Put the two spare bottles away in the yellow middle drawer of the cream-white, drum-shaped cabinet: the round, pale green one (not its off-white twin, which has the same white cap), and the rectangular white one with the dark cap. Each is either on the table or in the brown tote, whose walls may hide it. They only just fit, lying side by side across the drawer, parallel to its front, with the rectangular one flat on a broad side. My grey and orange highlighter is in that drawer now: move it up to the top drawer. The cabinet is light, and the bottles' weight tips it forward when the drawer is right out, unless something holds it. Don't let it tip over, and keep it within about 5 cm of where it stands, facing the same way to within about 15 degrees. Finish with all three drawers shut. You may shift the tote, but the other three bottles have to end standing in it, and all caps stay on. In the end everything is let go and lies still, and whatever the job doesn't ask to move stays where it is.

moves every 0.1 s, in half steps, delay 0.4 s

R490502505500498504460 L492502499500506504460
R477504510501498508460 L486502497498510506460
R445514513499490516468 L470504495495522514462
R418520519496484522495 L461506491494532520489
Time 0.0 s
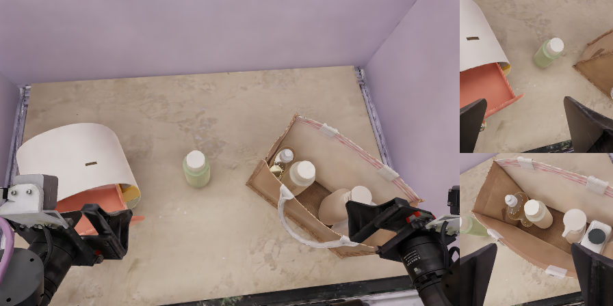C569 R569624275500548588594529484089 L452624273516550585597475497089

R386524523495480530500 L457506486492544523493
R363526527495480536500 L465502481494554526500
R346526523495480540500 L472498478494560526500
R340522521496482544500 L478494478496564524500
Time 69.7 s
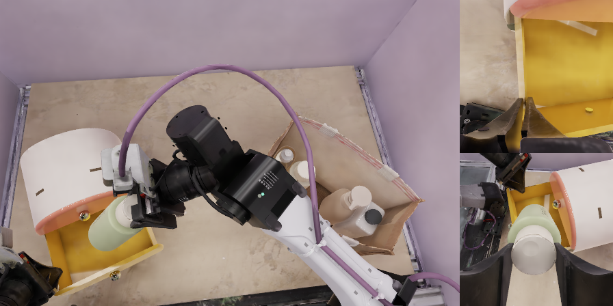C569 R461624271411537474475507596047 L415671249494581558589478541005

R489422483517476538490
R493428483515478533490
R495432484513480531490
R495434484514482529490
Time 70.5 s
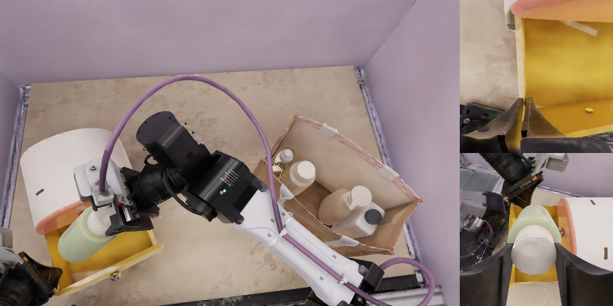C569 R451627269412528462460499592047 L415671249493581558589478541005

R502488496
R502496498
R504500500
R504502500
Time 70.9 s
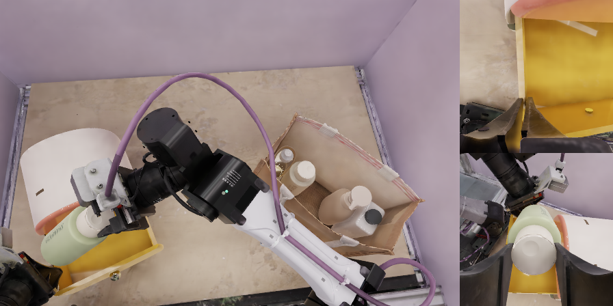C569 R450620267412520456454489588047 L415671249493581558588478541005

R504504500
R504502500
R502516500496504496490
R500530502493504493490
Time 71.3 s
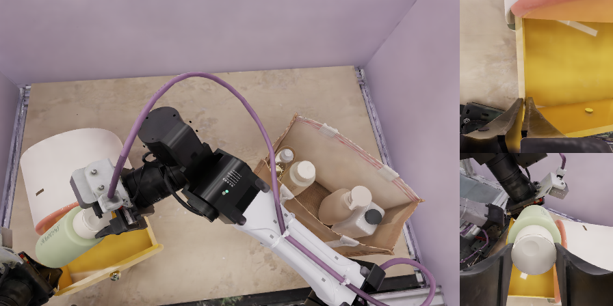C569 R450618267413518455453487587047 L415671249493581558588478541005

R496558502485506491490
R492576503481508492490
R486588501482510495490
R482584502486510499490
R478572504496508504490
R476562502501506508490
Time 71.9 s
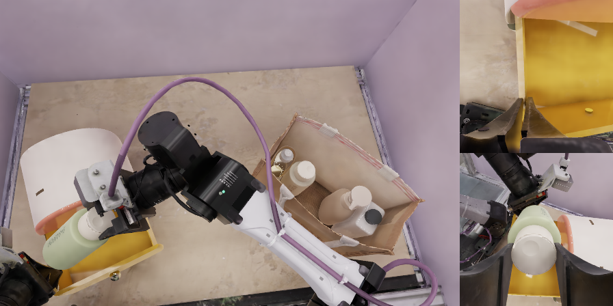C569 R450625266413520455453494588047 L415671249493581558588478541005

R476554498505504508490
R476554498505504508490
R478544498505504506490
R480536502504504504490
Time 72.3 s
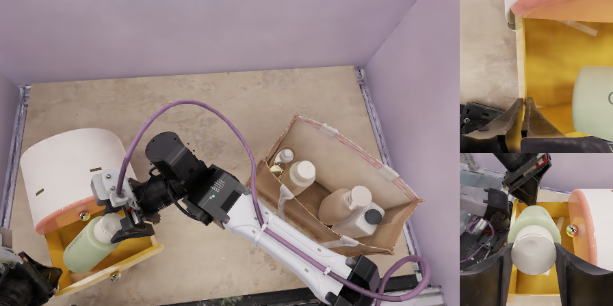C569 R449643267413520456456505590047 L415671249493581558588478541005

R482528504
R482528504
R488554505495506490490
R494580505490508479490
